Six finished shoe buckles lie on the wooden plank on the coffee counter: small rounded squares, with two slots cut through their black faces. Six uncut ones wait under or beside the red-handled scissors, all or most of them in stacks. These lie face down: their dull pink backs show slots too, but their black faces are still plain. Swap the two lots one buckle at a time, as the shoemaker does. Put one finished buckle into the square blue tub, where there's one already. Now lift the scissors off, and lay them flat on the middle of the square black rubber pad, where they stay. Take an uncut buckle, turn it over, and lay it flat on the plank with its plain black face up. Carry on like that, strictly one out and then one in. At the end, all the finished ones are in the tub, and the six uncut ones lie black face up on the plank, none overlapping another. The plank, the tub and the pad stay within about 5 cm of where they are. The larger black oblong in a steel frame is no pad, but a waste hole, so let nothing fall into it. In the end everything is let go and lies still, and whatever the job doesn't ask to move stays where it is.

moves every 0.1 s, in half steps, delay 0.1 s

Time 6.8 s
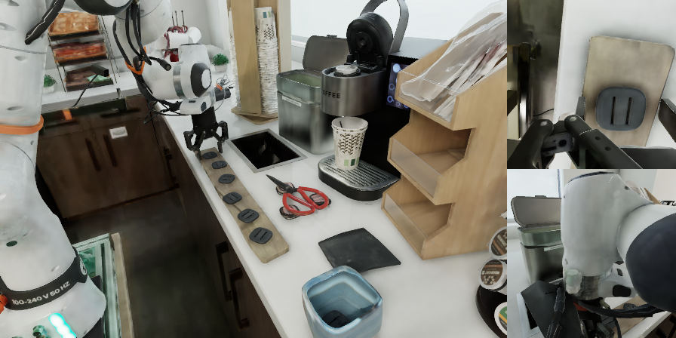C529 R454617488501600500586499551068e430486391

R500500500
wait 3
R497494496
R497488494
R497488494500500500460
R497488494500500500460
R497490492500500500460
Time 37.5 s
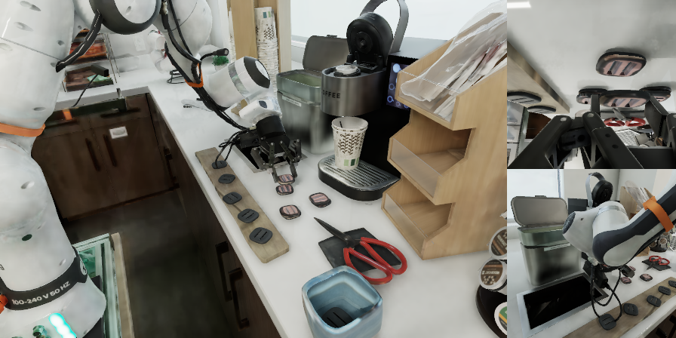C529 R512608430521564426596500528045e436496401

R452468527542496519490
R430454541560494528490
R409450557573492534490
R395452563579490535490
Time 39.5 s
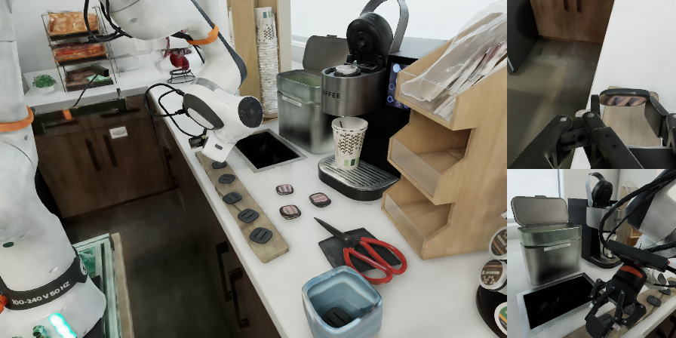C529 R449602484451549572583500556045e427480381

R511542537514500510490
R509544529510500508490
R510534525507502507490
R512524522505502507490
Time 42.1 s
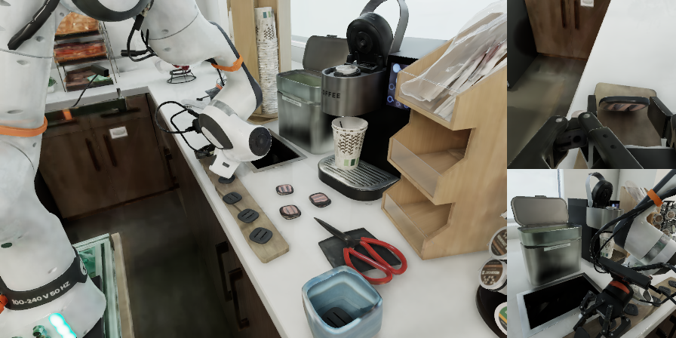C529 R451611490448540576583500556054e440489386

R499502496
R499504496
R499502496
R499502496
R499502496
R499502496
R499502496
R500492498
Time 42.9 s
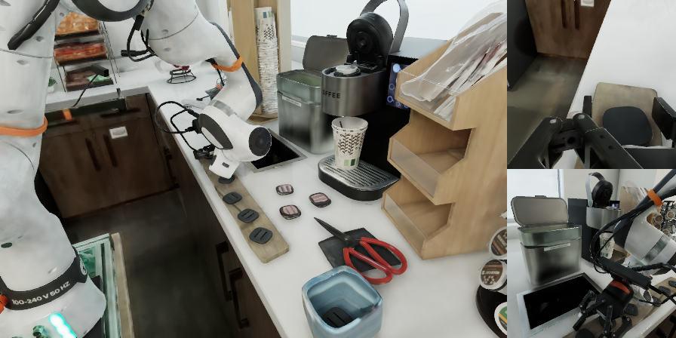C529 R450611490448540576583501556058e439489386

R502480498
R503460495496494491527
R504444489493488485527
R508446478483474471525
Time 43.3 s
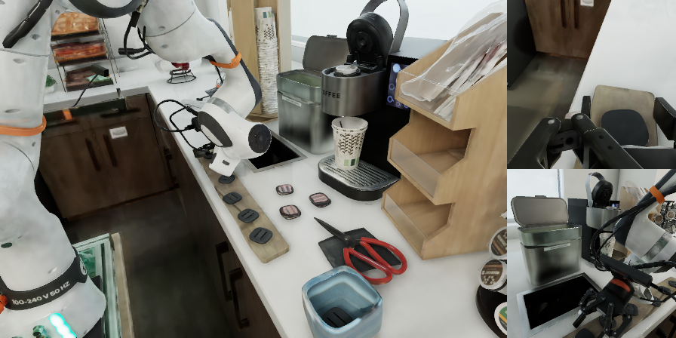C529 R451609490449541575582498557064e437487385

R510454468474462458516
R516472463468454445508
R520486466467452439500
R523496468466450437500
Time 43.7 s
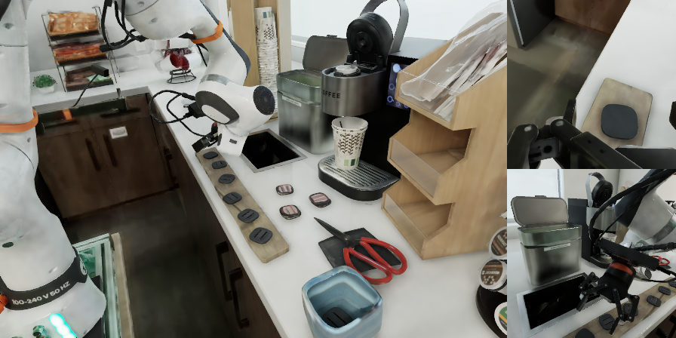C529 R453603484446559560568488573085e429481382

R525504469466450435500
R529508468466450435500
R533510468468450435500
R533512470468450437500
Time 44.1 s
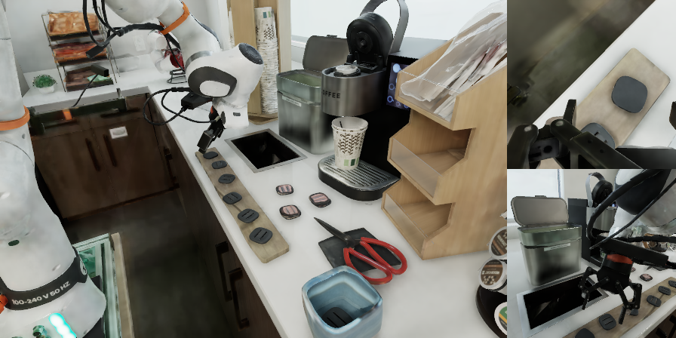C529 R456603478458584534540484590085e421478382

R535514467468450437500
R531518468471452438500
R529522470473454442500
R522534476479464453500
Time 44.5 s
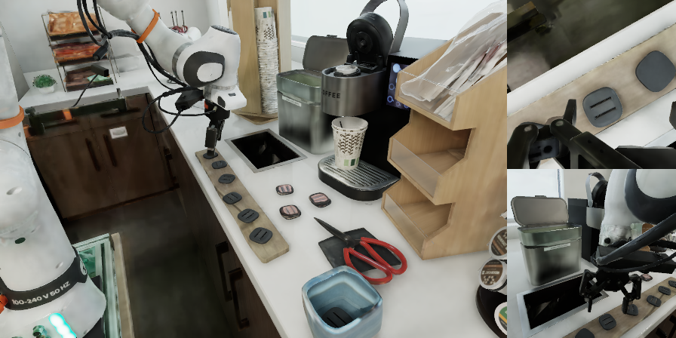C529 R460605473481598511509491599085e417476382

R517544483485474464500
R513552492492484477500
R512556498496492487500
R511548506499496494500
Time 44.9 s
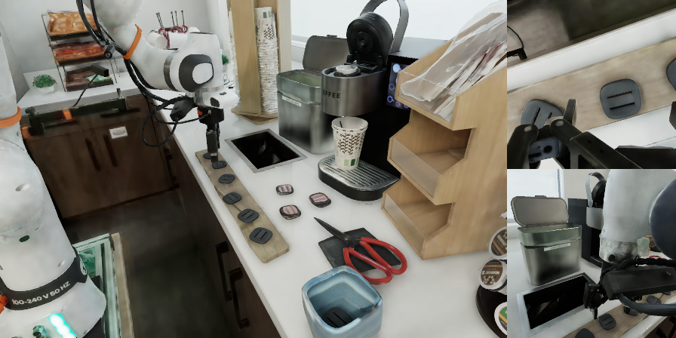C529 R461610469498600501495499600085e416476383

R510540510
R510528512
R509520515
R509514515
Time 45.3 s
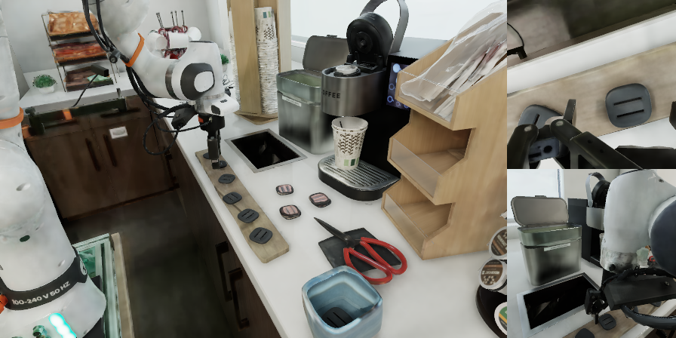C529 R462614468498600501494499600085e417477385

R507512515
R507510515
R506510513
R506510513
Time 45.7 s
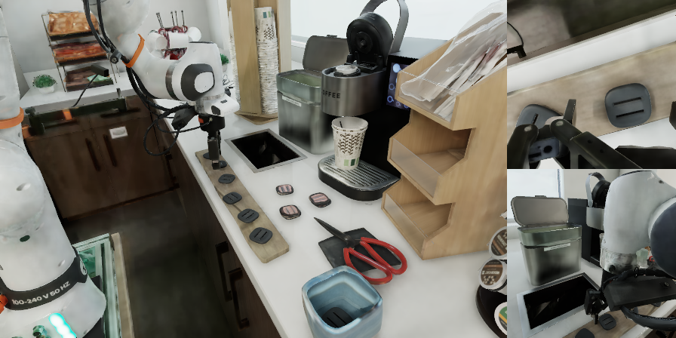C529 R462614468499600501494499600085e418478385

R506508511
R506504509
R505502505
R503500504
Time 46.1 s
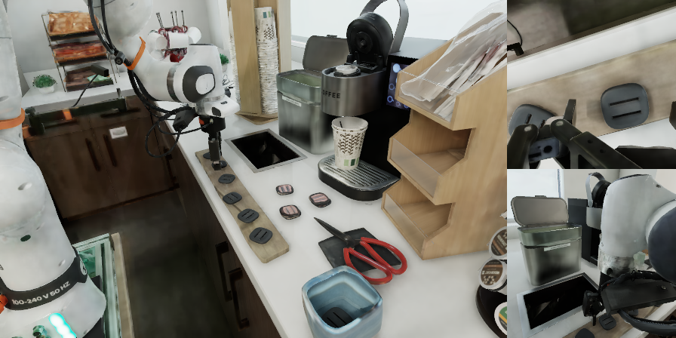C529 R463616470500600501493499600085e418478386

hold
hold
hold
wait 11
R499498496498500500460
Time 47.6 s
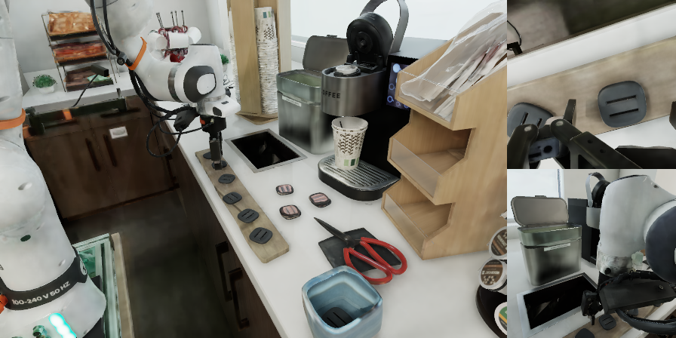C529 R463616470500600501493499600085e419479387

R499498496498500500460
R499498496498500500460
R500498498500500500460
R500498498500500500460
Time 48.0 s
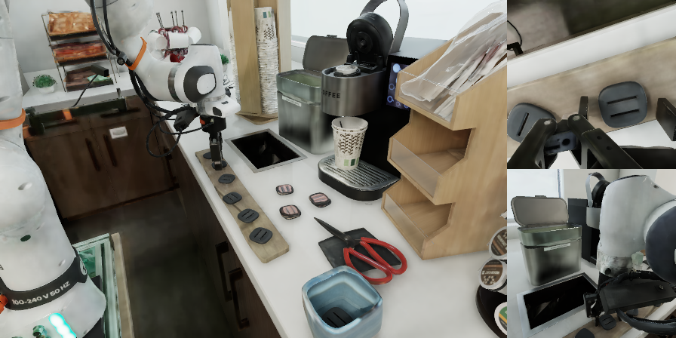C529 R463616470499600501493499600060e419479387

R500498498500500500460
R500498498500500500460
R500498498500500500460
R500498498500500500460
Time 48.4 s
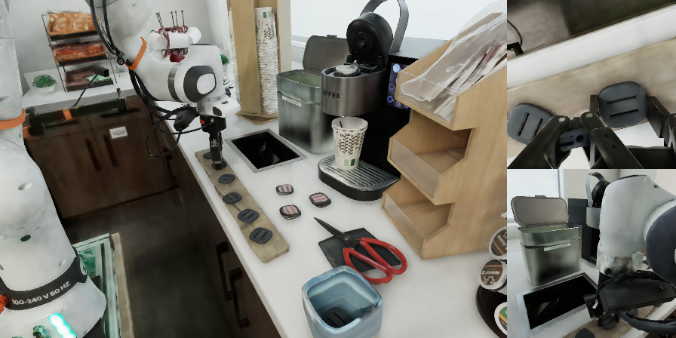C529 R463616470499600501493499600046e419479386

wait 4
R500490500
R500482500
R504460489500502500490
R509442480500506500490
R526428439500514500490
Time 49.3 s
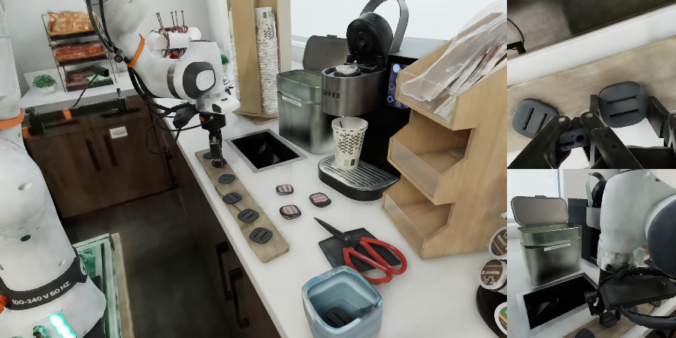C529 R463613469500600500493500600046e417477384

R541420401502524502490
R555420364502532502490
R561420343504534501490
R560432333504534501490
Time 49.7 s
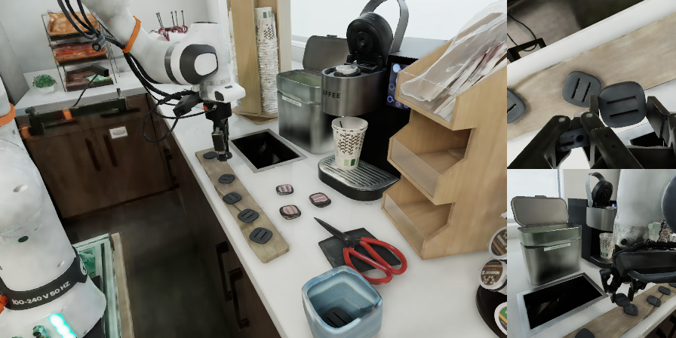C529 R471602456501600499506501600046e410473375

R558444333504534501490
R554464336504534501490
R555480342507534503490
R557492344507534503490
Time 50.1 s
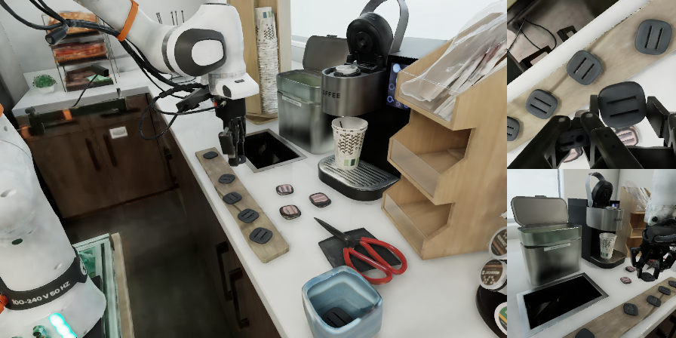C529 R482593429501600498526501596046e402470364

R560500345507534503490
R562502347504534501490
R564502346504534501490
R568500348504534499490
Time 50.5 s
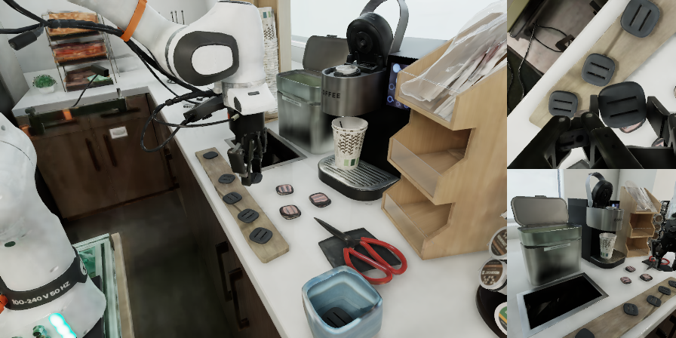C529 R492593404500600499545501589046e398469358

R572500345502532500490
R576500342500532498490
R579500342500532498490
R586502343500530498490
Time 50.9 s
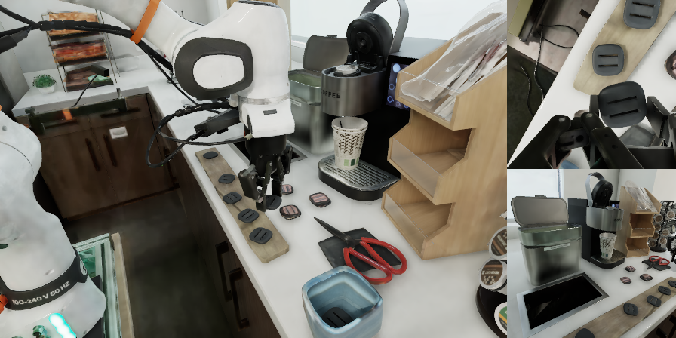C529 R501592380500600501563500578046e399469355

R592506341500530500490
R595508339498524500490
R597510338498518502490
R592516354498510502490
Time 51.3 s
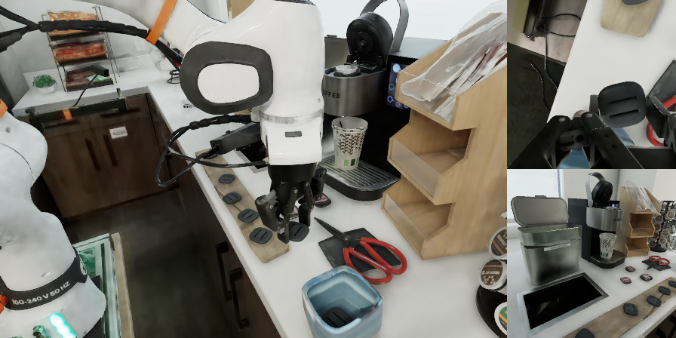C529 R510591355502600501575498566046e404470354

R586522367
R571530406
R556536437
R541532468
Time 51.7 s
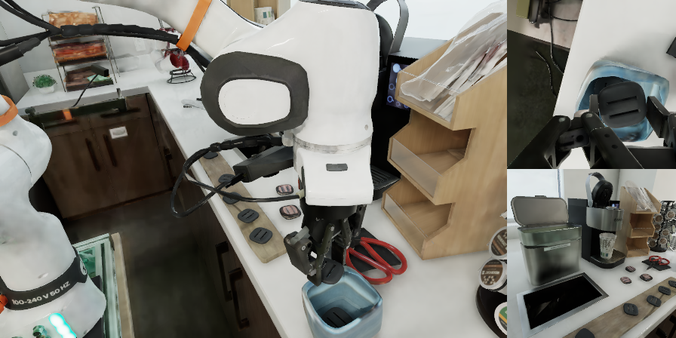C529 R519593336501600500578499562046e413472353

R532526486
R528518495
R526512495
R524508496
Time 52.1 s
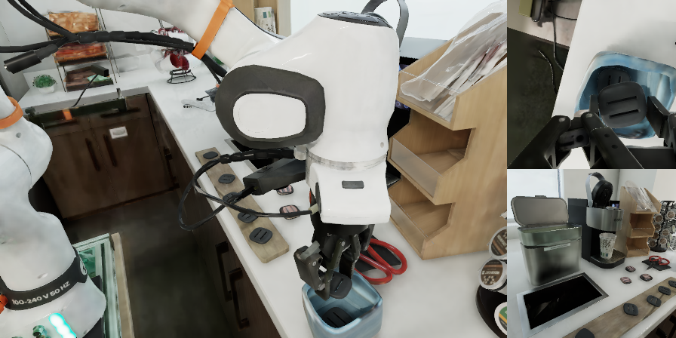C529 R521596333499600499578501563046e418473354

R524508498
R524508496
R522508496
R520508496
R515508495
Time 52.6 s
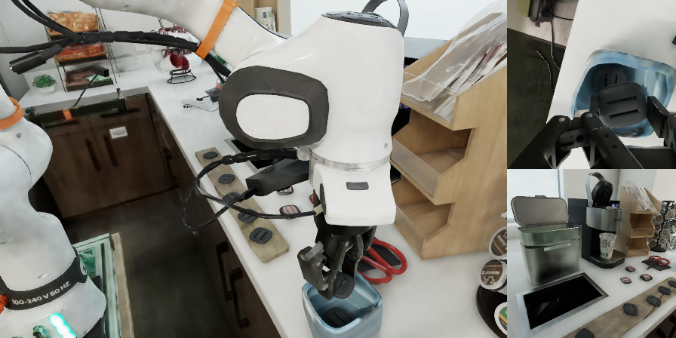C529 R522596333500600500577500563046e419473354

R509506496
R506502499
hold
R501498504
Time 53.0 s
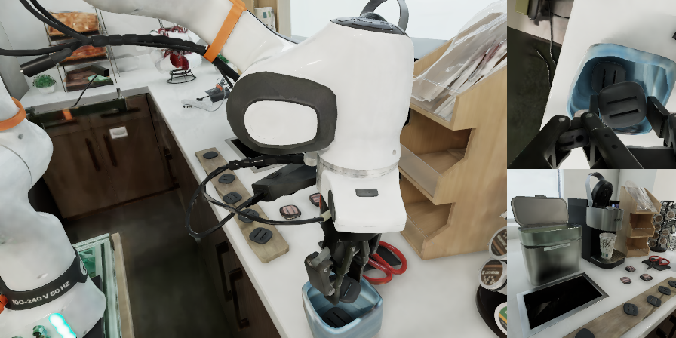C529 R524597333500600500577500564046e421474354

R499496504
R498498502
R496498501
R496498501
R496498501
R496498501
R496498503
R496498503
R496498503
R496498501
R496498501
R496500501
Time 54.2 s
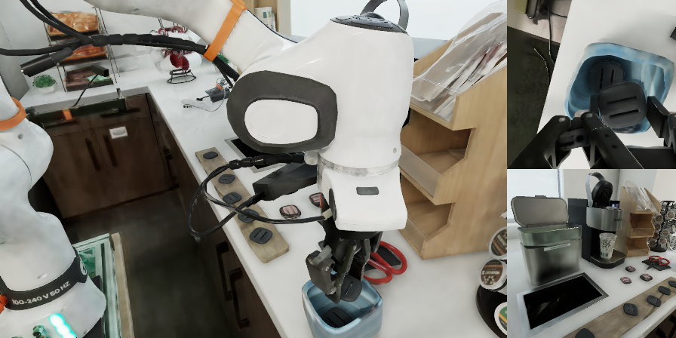C529 R524597333501600500577499564046e421474354

R496500501
hold
hold
hold
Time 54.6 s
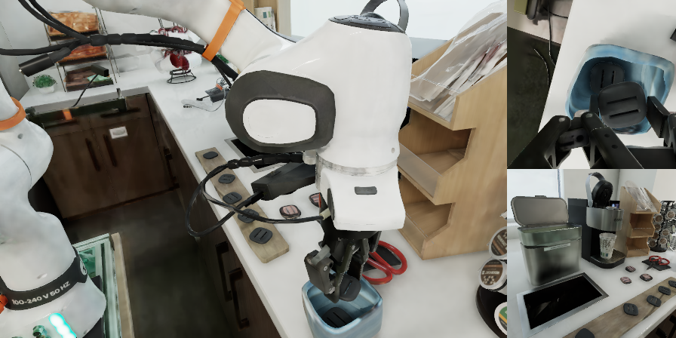C529 R524597333500600501577499564046e421474354

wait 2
R500516500
R500530500
R500556500
R502580500
R506578499
R508568497
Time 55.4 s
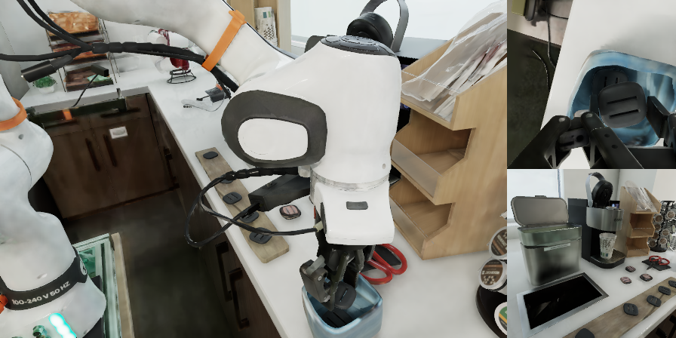C529 R522603333501600501578499563046e423474354

R509544496498496502514
R511524496500496500508
R511512496500496500508
R511508496
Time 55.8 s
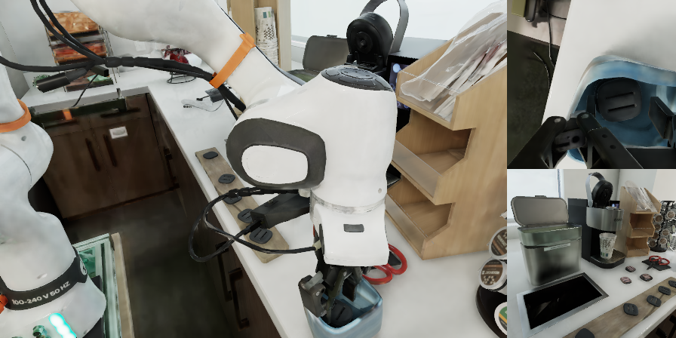C529 R522609333500600500578500562053e427476355

R509506496
R509506496
R509506496
R509506496
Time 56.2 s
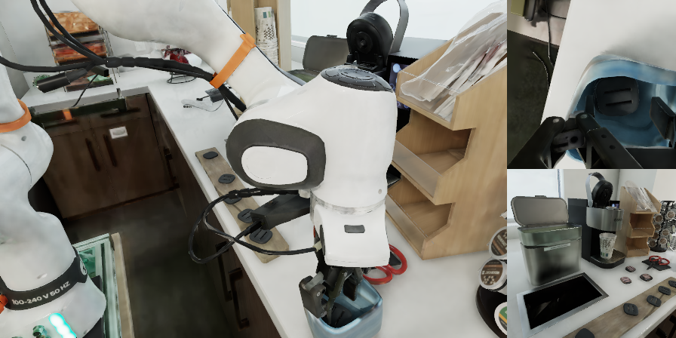C529 R522609333500600500578499563054e427476355

R510506498
R506504499
R504502499
R500484500
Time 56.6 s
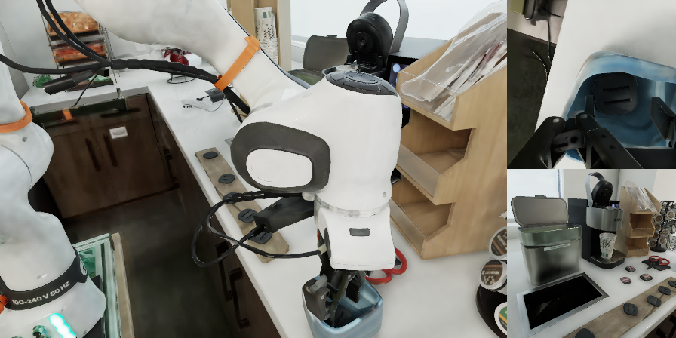C529 R523610333500600500577500564054e428477355

R500468500
R498438500
R492414501
R477406508496502501500
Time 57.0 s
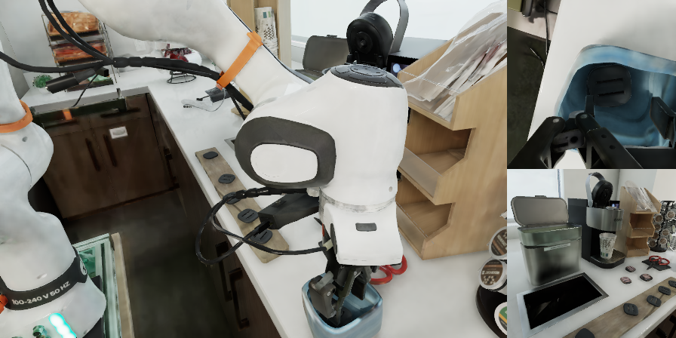C529 R526607333501600500577499564054e428476355

R465410510492504499500
R431436537479512494531
R400462565465520486531
R374482593456524481528
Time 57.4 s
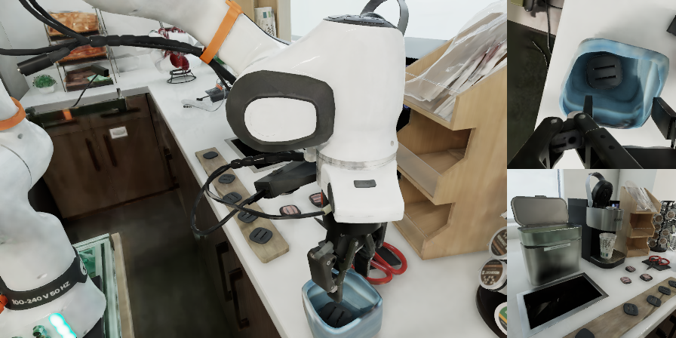C529 R524596334504600494578501562061e419473354

R391490584466518480520
R386490587465520476511
R414488552476516480500
R412490562467520475500
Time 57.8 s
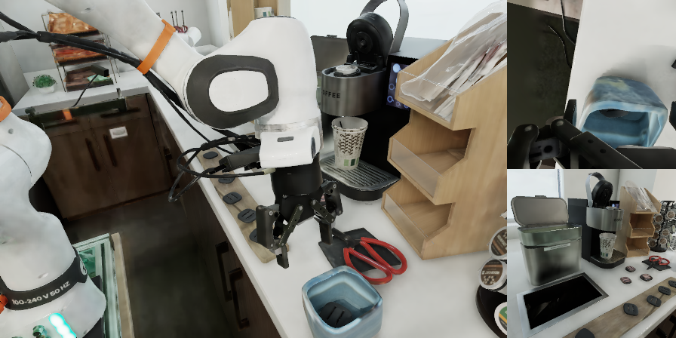C529 R511595347509596474584506554084e405470356

R406490576458524471500
R406500600448528469500
R410506613443530465500
R452514632443530465500
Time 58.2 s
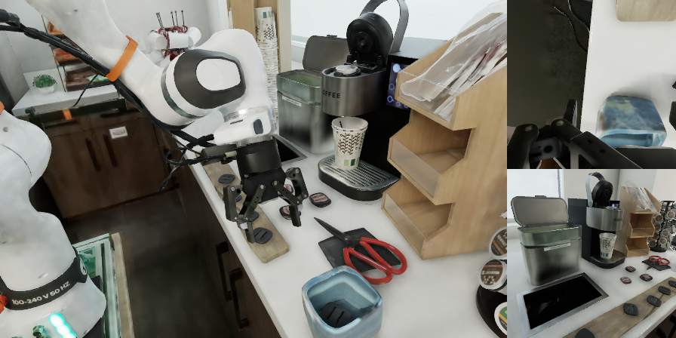C529 R500596362516587454590506544084e399470360

R497524645445528465500
R553536659456524471500
R593548670468520479500
R611558645479516487500
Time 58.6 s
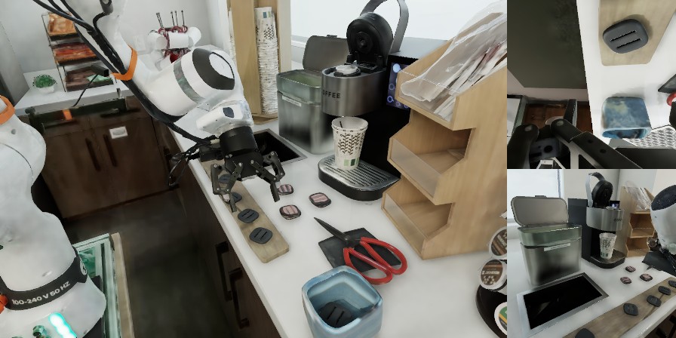C529 R495597385522571433594502533084e410472369

R614562618484512493500
R594562571489510494500
R569556536490506492500
R545548512490504492500
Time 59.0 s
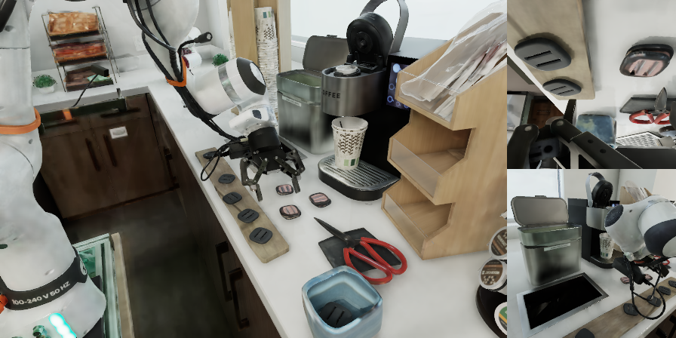C529 R507607403519568429596503529084e434483380

R526538499490502490500
R517522495490502490500
R515508495490500488500
R515494495492500487500
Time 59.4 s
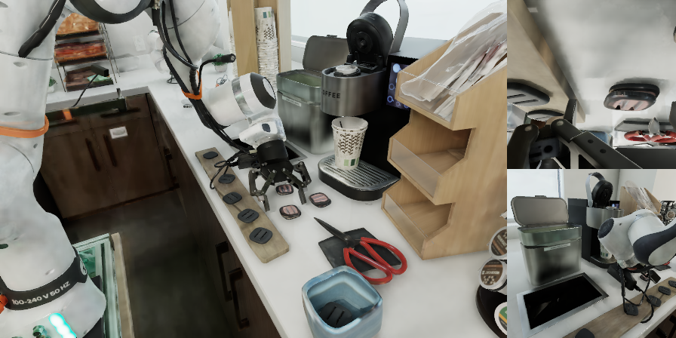C529 R510616405517568429596504527084e442490383

R515486493492498487500
R515482491492498489500
R515482491492498489500
R514482489492498489500
R512482490492498489500
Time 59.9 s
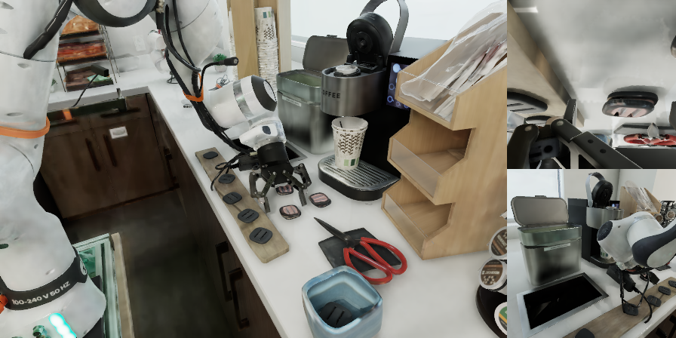C529 R510617405518567428596504527084e443491384

R509484492492500491500
R505486495495500493500
R502490498
R502494498
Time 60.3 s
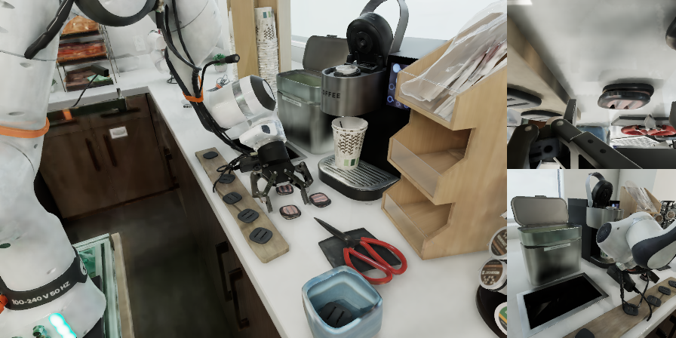C529 R512616404521564426596501527084e442491385

R499496496
R499496496
hold
hold
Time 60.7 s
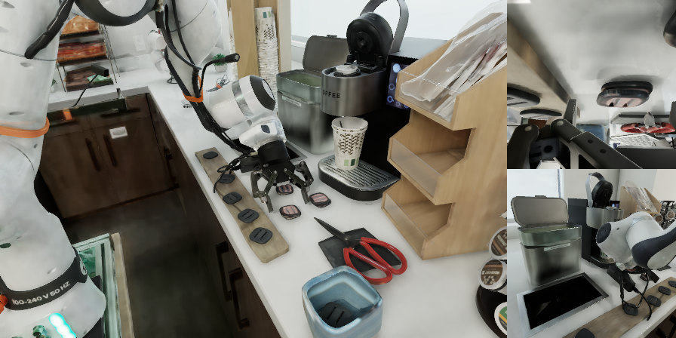C529 R512615404521564426596500527084e442491385

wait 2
R496502499
R496502499
R496502499
hold
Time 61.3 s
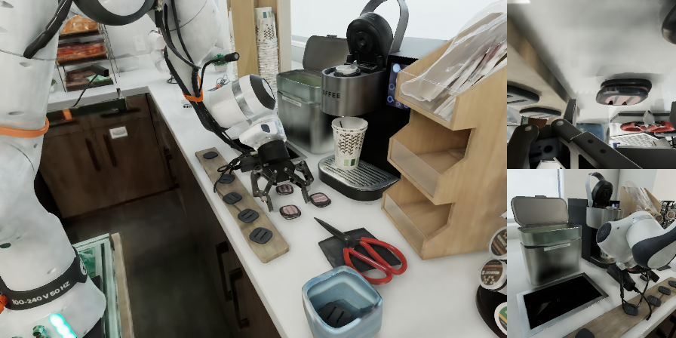C529 R512615404521564426596500527084e442490385

hold
hold
hold
hold
R500500502502500502460
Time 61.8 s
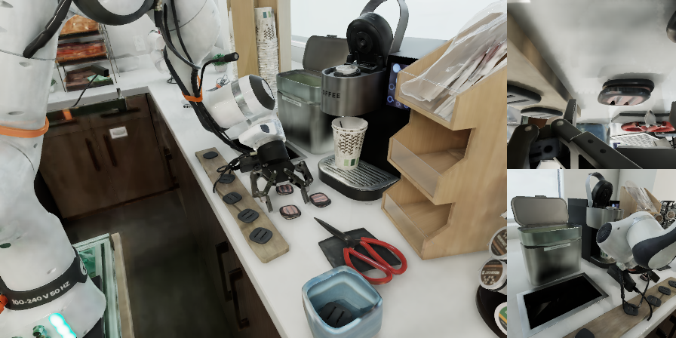C529 R512615404521564426596500527084e442490385

R500502502502500502460
R500502502502500502460
R498502502502500502460
R498504500502500502460
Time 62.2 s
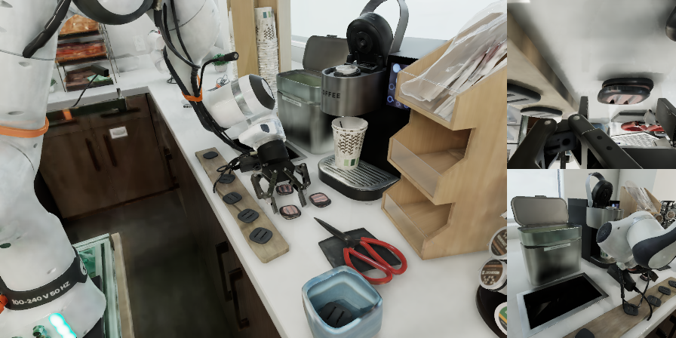C529 R512615404521564426596500527059e442490385

R498504500502500502460
R498504502502500502460
R500504500502500502460
R500504500500500502460
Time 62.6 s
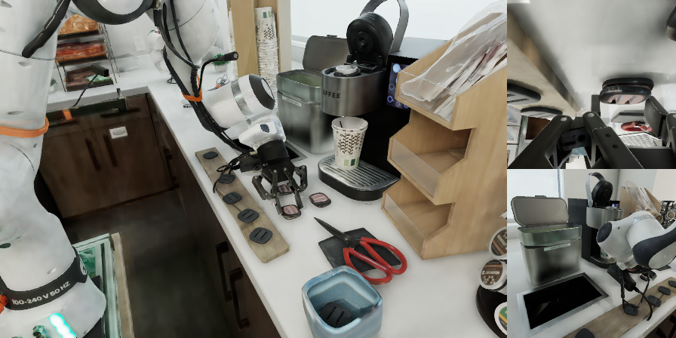C529 R512615404521564426596500527044e442490385

R498504500500500502460
R498504502
R498502502
R498502502
R498502502
R498496502
R498488502
R500476502
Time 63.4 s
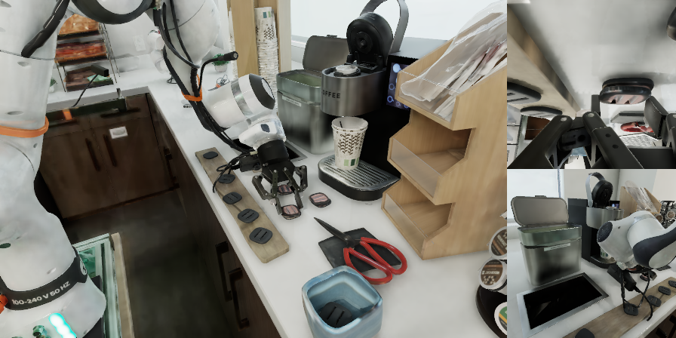C529 R512615404521564426596500528044e441490385

R502462500
R504460499
R504460497
R501470496
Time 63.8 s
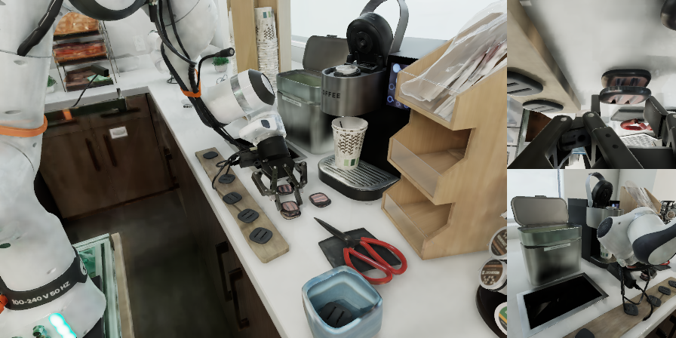C529 R512612405520565427596501528044e440489384

R499478494
R497484492
R497486492
R499488492
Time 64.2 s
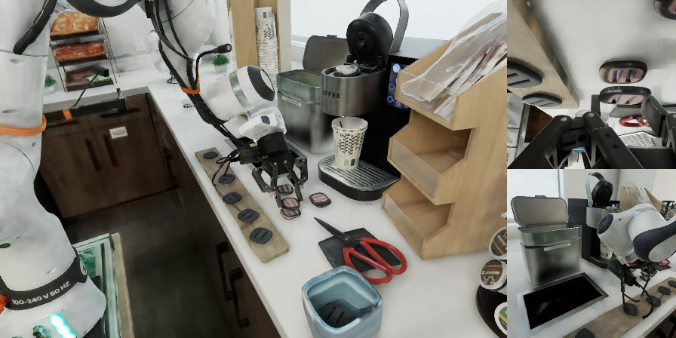C529 R512610405521566427596501528044e439488384

R499490494
R501492496
R502496498
hold
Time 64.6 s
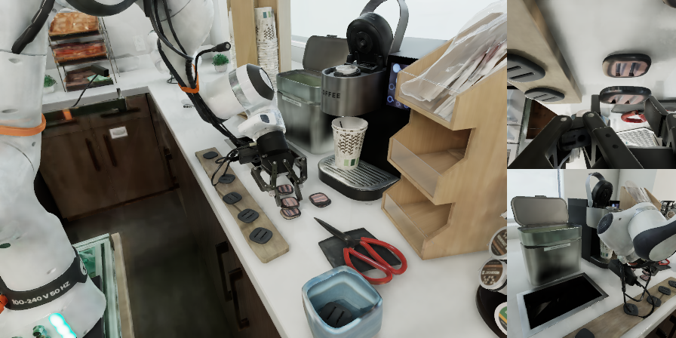C529 R512609404520564426596501527044e439487383

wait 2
R492494514511498502490
R482486526519498507490
R461472554542496517490
R444460573559494526490
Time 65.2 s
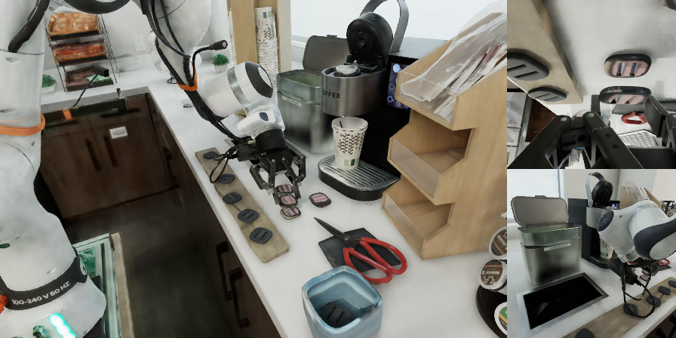C529 R510608406519568429596502528044e437486382

R432456587575492531490
R427458590579490533490
R422472589581490530490
R422488589581490530490
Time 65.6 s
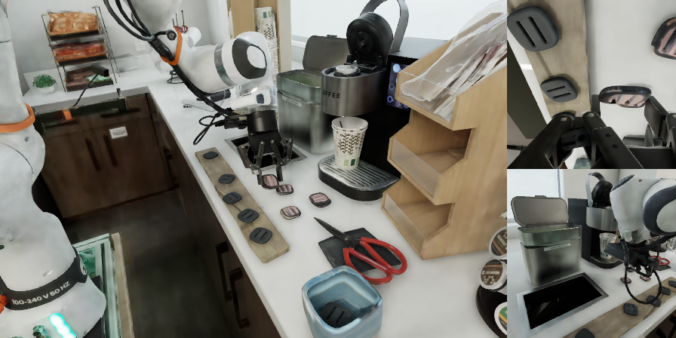C529 R500603421506591459594509533044e426478375

R422498589581492530490
R425502591581492530490
R429502592581494530490
R431500593581494530490
